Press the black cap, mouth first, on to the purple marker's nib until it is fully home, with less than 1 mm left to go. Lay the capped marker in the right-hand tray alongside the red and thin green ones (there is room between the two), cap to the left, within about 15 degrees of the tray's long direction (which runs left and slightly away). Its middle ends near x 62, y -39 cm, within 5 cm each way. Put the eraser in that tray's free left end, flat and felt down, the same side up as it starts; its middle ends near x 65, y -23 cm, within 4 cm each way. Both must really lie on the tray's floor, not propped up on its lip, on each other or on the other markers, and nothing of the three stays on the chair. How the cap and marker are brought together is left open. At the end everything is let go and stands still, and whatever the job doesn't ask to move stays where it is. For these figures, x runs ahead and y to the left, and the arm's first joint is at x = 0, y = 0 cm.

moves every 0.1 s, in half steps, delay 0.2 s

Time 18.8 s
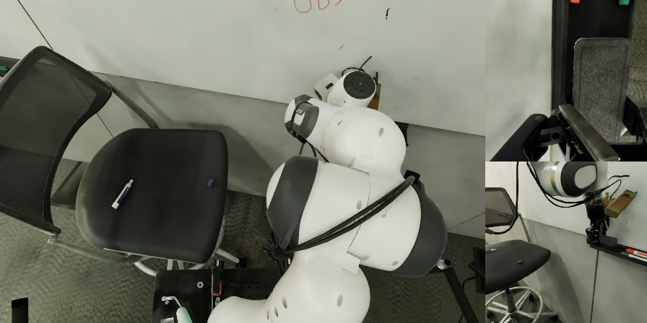C563 R571719398507593536483536408047e536599282

R500510510502502501517
R500500500500500500517
R500500500500500500511
hold
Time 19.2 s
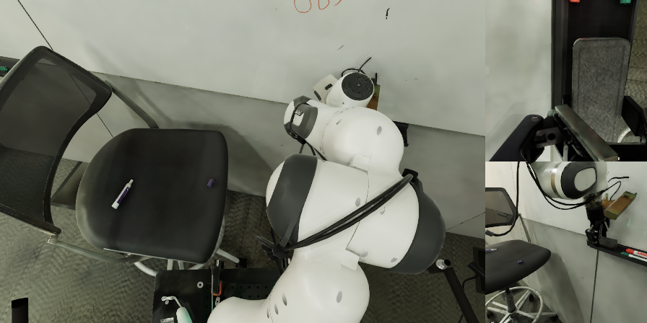C563 R571720399507593536482537409056e536599283

R500496500
R500496500
R498476492
R497456483
R483420464
R471390444
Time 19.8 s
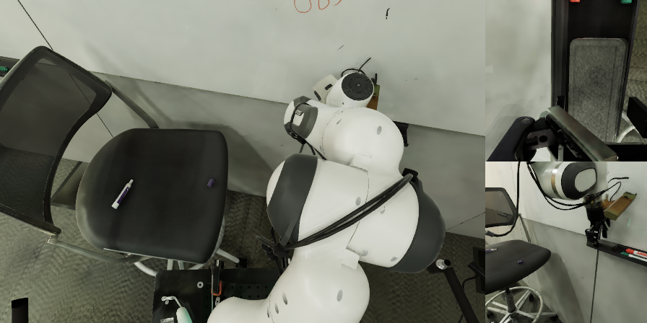C563 R571720399507593536482537409063e535599282

R443400427496506502477
R420420416495514504477
R403448414494518505480
R397476417489526505489
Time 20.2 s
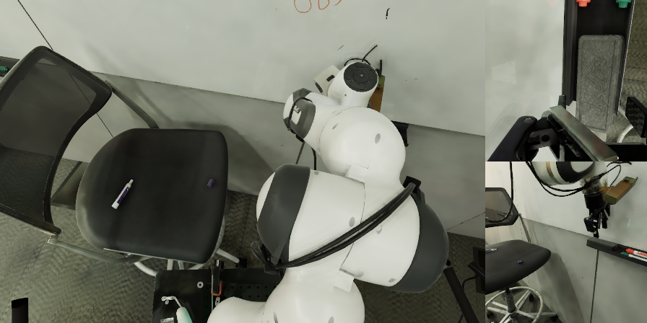C563 R569707397509592537482538410056e531594276

R399492421484534506500
R423500432485530504500
R428506439483536508500
R429512441480540508500
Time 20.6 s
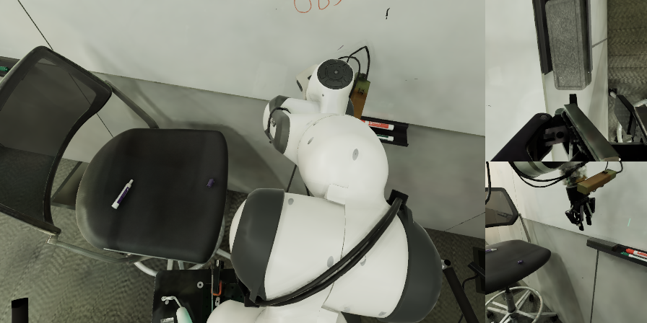C563 R555703389511594533469534411040e524589268

R424520445479546510500
R417522451478546511500
R418526456479548512500
R424526462479548512500
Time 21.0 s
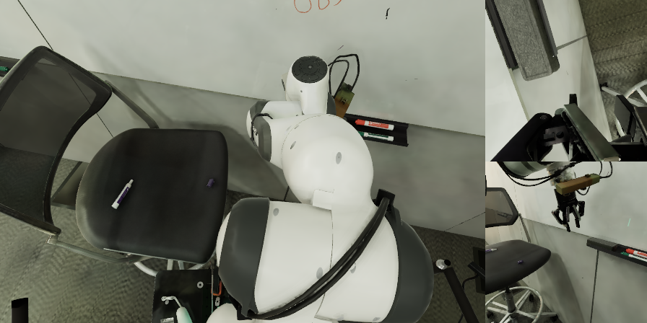C563 R545705384512596523453526416040e521588266

R428532470481548514500
R429538476483550515500
R429544480483550518500
R425548482485552519500
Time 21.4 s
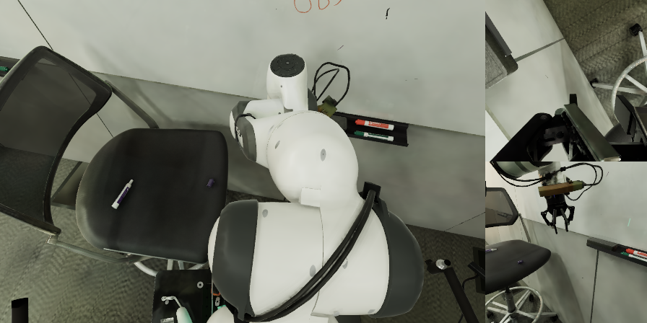C563 R533710378510599511430515430040e519588267

R422548483486552520500
R421548485488552518500
R419548483490552515500
R419548483493554510500
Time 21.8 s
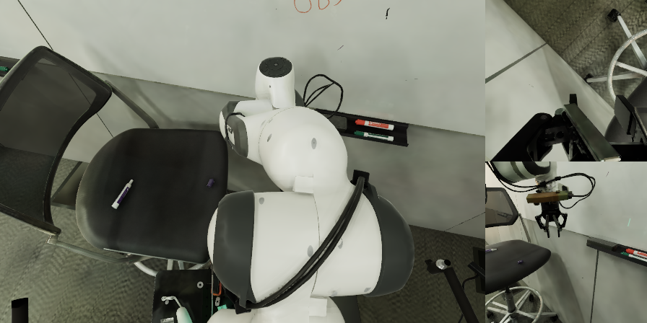C563 R523717376505600504413506450040e519590272

R415550483494554508500
R415552483498554506500
R414554480499554504500
R415556476499554504500
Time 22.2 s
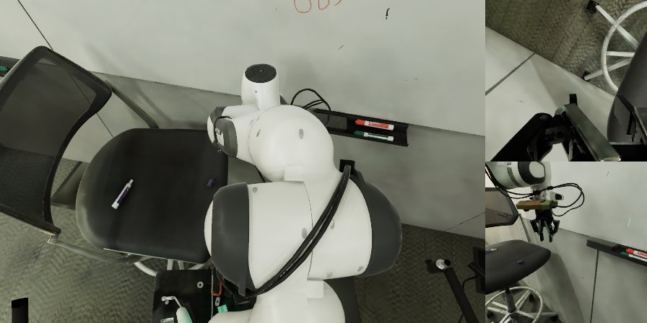C563 R512723374502600501403502475040e518592276

R417558472499554504500
R420558472499552502500
R444544476499538502500
R445544474498534499500
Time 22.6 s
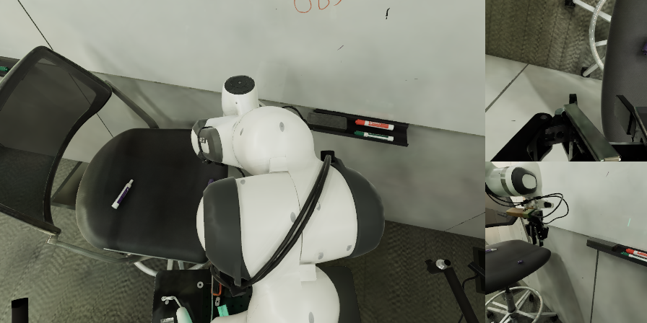C563 R499731372500600501400500503040e515594280

R444544476498534499500
R442544475500534500500
R442542475500528500500
R452538474500520500500
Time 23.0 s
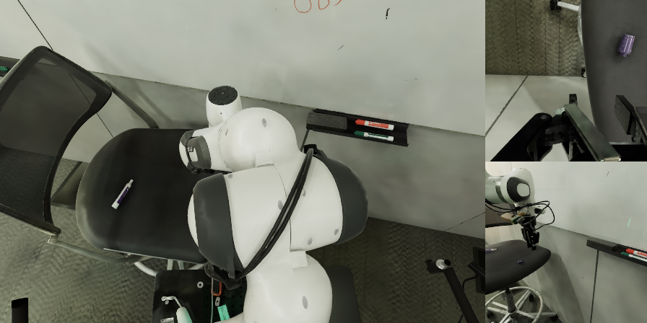C563 R489737370500600500402500522040e512596283

R463532477498514499500
R472526481498510499500
R478520483498508499500
R483516486500506500500
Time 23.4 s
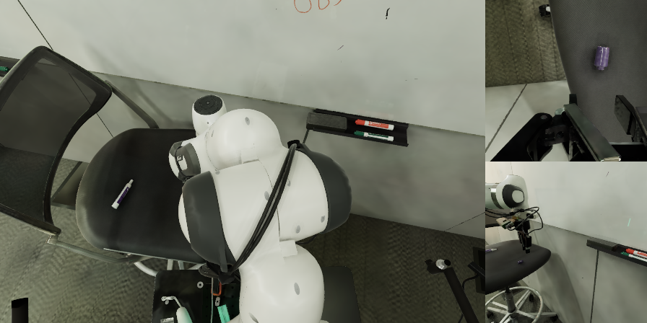C563 R480743368500600501405500532040e508598286

R486514488
R486514488
R487514487
R487514487
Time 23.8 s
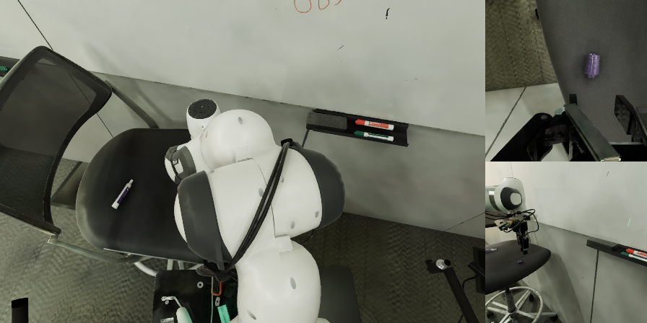C563 R477744367500600501406500535040e507599287

R489512488
R493510488
R500508490
R501506491
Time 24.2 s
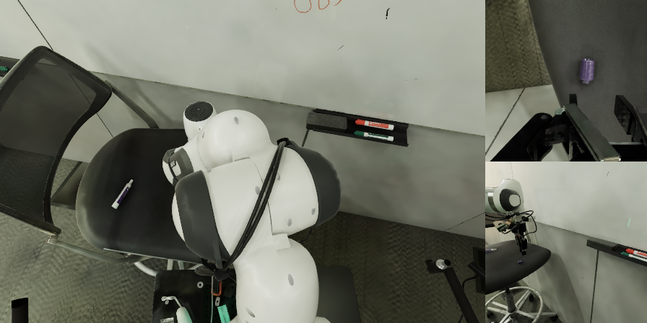C563 R475746366500600501406499535040e506599287

R503504492
R503504492
R501504491
R500502493
R502502494
hold
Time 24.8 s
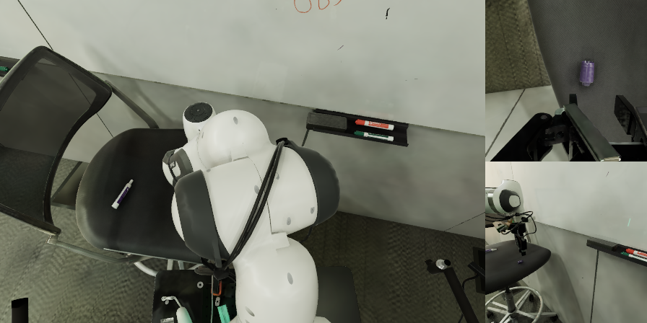C563 R475747365500600501406500535040e506600288

hold
hold
hold
hold
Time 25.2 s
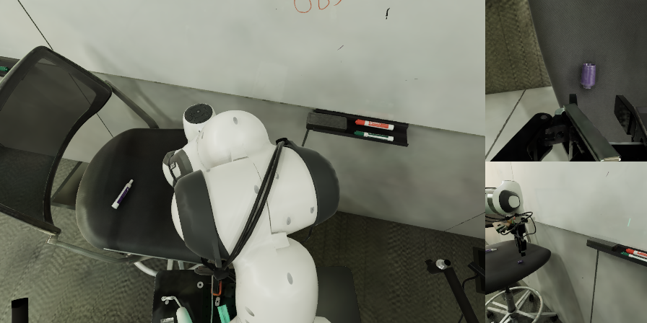C563 R475747365500600500406500535040e506600288

R499512494500496507500
R499528487500492514500
R500542486499490516500
R499550487498492518500
R496546492497492515500
R492540497498494513500
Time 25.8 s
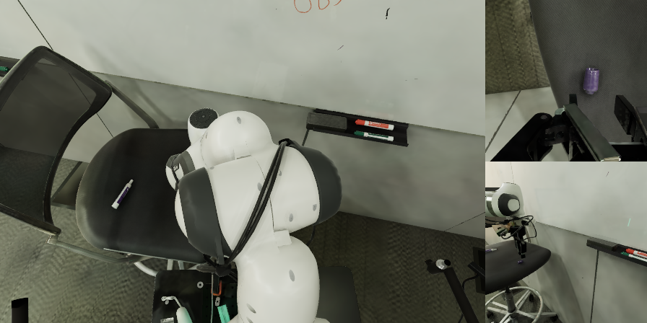C563 R475749364497600501406497533040e507600288

R489530498498494513500
R488520499498496511500
R490516500499496509500
R489516502498496506500
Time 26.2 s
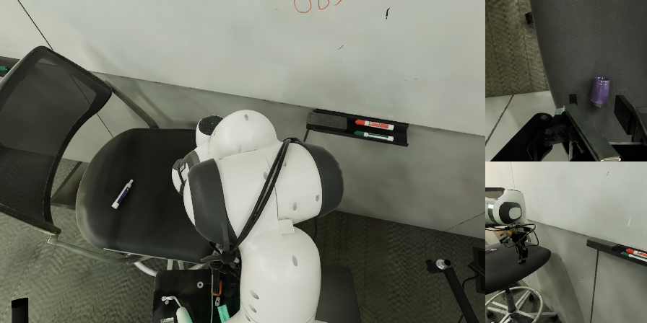C563 R476756362492600501405493531040e509603293

R489518502498498506500
R489520502498498506500
R489516505498498506500
R491512506498498506500
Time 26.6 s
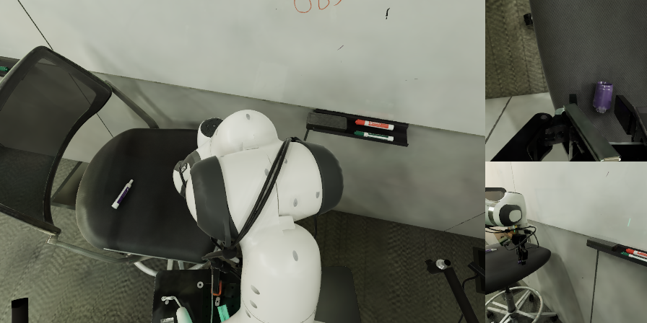C563 R476758362492600500405492530040e509605294

R492506509
R492504509
R492502512
R492502512
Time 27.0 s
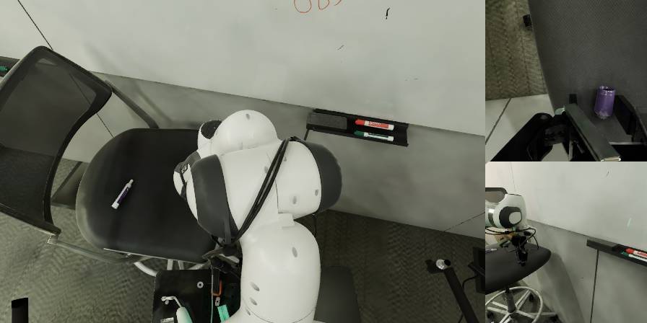C563 R476760361491600500405492530040e509605295

R492502509
R494502505
R497502501
hold
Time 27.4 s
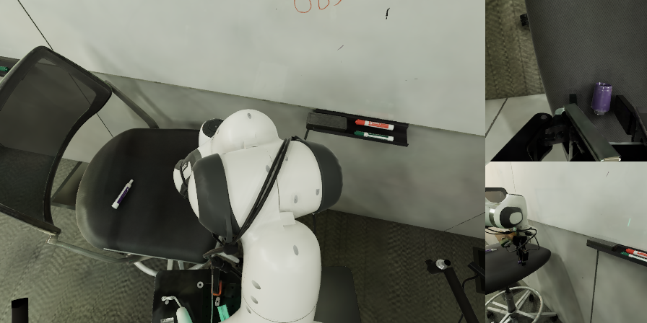C563 R475760363489599500405490530040e510606296

hold
hold
hold
R499500497498500499460
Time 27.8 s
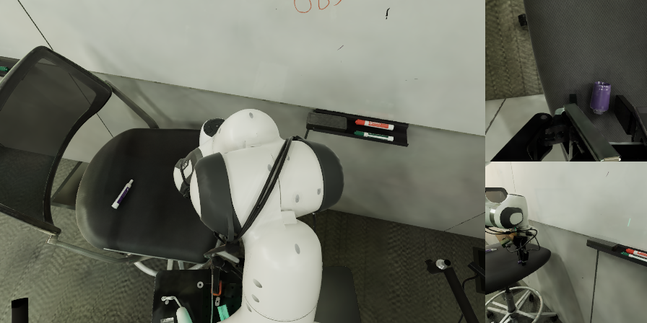C563 R475760363489599500405489530040e510606296

R499500497498500499460
R499502497498500499463
R508504496499500497472
R509506494499500497481
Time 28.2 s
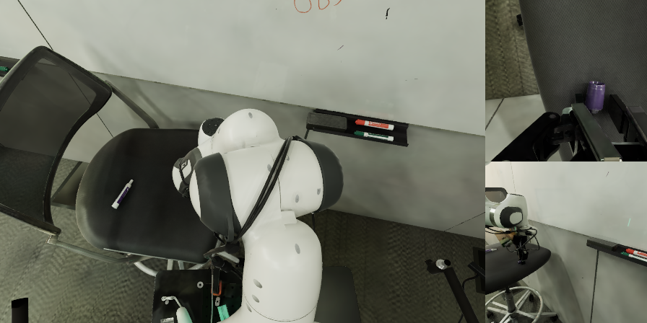C563 R474759363488599500405489529024e510606296

R506506495499500497483
R506506495499500497483
R506506495499500497483
R506506495
R506506495
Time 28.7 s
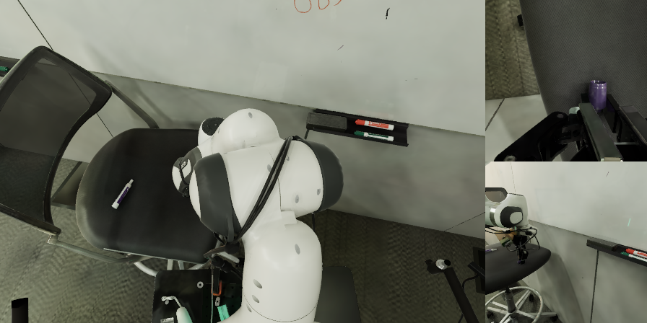C563 R474759363488599500405489529017e510606296

R506506495
R506506495
R506506495
R506506495
R506506495
R506506495
R506506495
R506506495
R506506495
R506506495
R506506495
R506506495
R506506495
R506506495
R506506495
R506482495
R506460495
R474434502499504497490
R439410511502506497490
R410414521503508495490
R392430523505508493490
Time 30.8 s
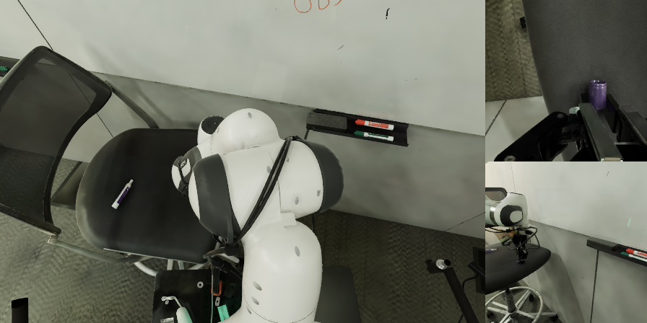C563 R474758363489599498405490529017e510606295

R390450522505508493490
R426468520505506493490
R433480524505508493490
R432486531506508492490
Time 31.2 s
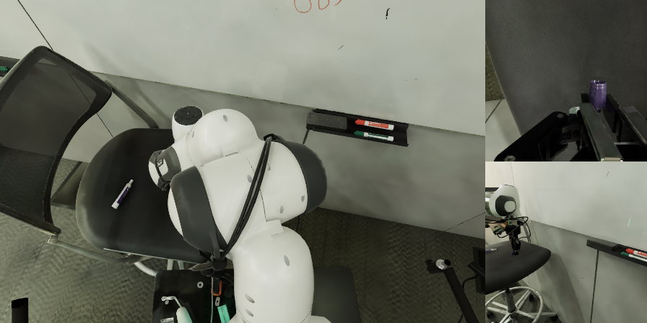C563 R458749365491600499406492532017e503603292

R419490537504510491490
R431492533506506492490
R424492533505506493490
R420492535506508492490
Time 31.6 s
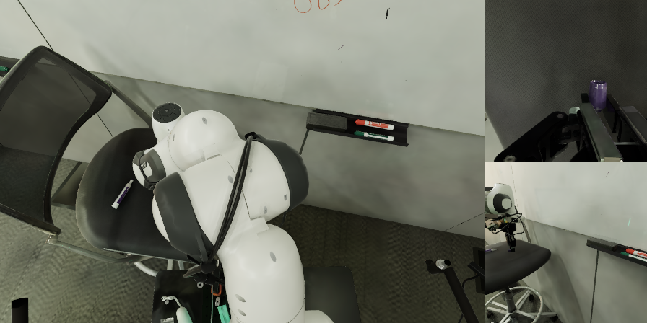C563 R450748366494600500406494534017e498604292

R411490538504510491490
R429490533506508492490
R423490535505506493490
R421490538505506493490
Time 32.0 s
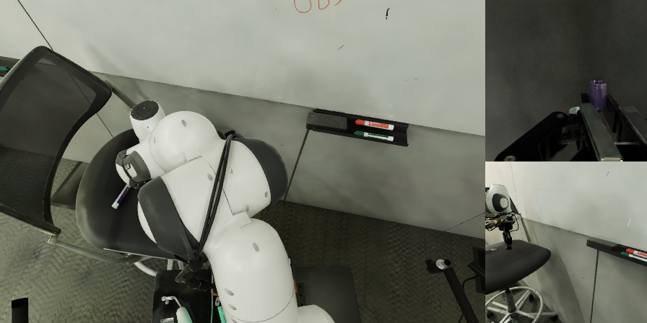C563 R437749369497600500407497537017e491609294

R411490541505508493490
R427490535506506495490
R424496533506506495490
R430500532506504495490
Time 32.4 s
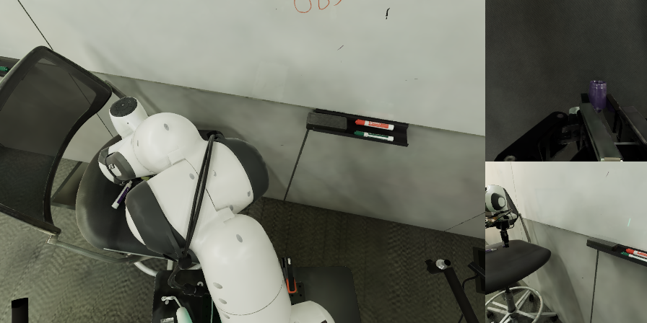C563 R426749371499600500408499540017e485613295

R431500530505504496490
R444496529505504496490
R454504524507504497490
R466508521507502497490
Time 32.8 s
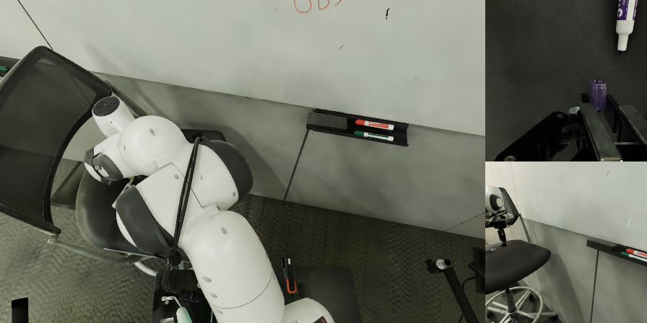C563 R417750372501600500409501540017e480618296

R474510516507502497490
R478506514506502499490
R480502515506502499490
R483496515506502499490
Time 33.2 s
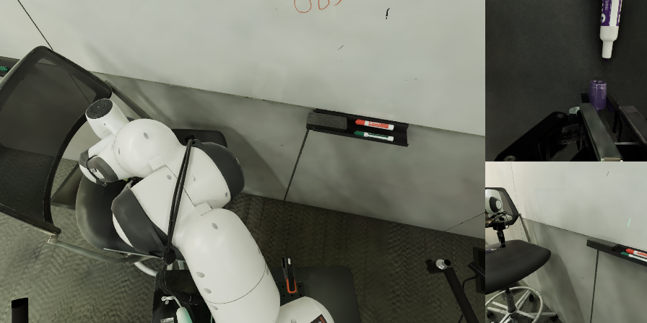C563 R412754373501600500409501541017e476623298

R484494513507504500490
R485496511507504500490
R485498511507502500490
R487496513507502500490
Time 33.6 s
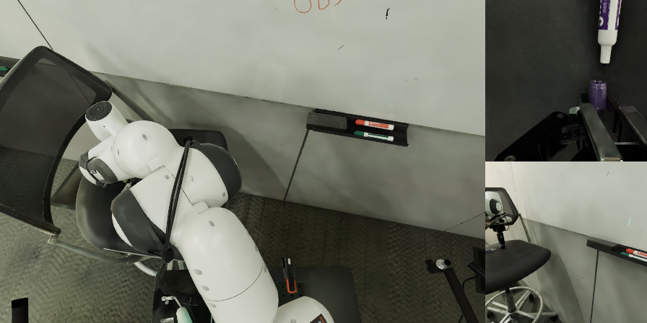C563 R411756372502600499409502541017e475625299

R487492515507502500490
R488486518509502501490
R486484520509502501490
R488484518509502501490
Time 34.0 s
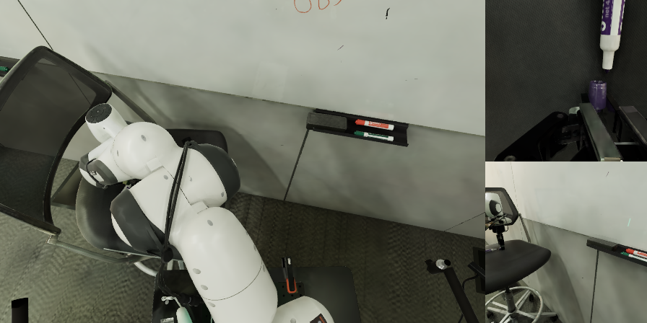C563 R411758372502600499409503541017e475625299

R488484518509502501490
R488486514507502500490
R493490510
R497494505
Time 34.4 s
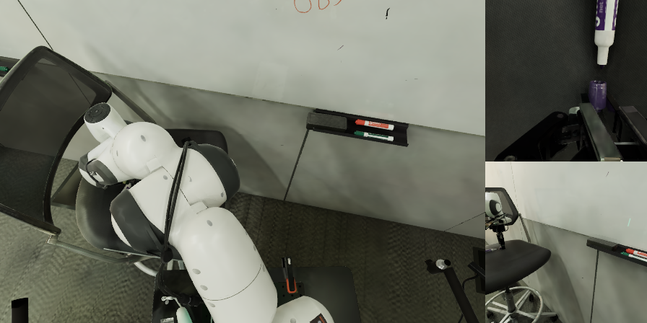C563 R410757373502600501409501541017e475625299

hold
hold
hold
hold
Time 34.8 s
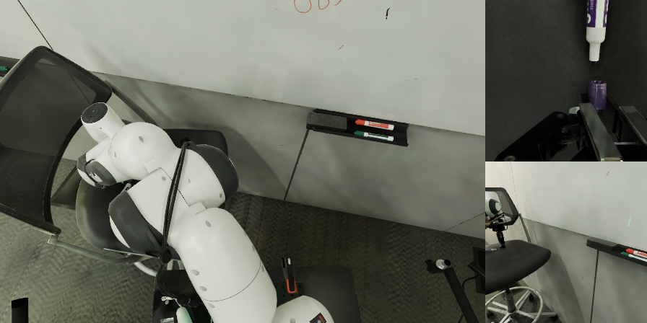C563 R409756374502600503409501542017e474625298

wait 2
R500504490499498502490
R499508484499496502490
R497510483
R497512479497494501490
R496510478497494501490
R496510478
R495508479
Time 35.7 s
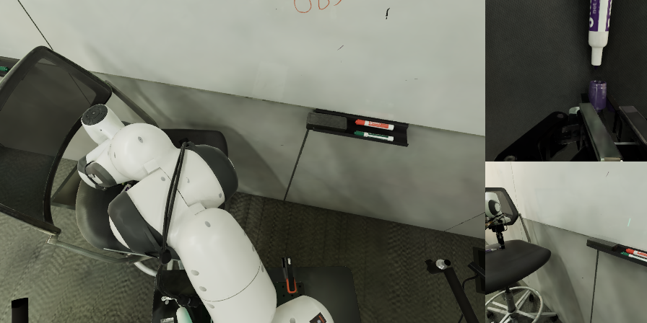C563 R409757373502600503409501541017e474625298

R496506481
R495504482
R499502484
R499502487
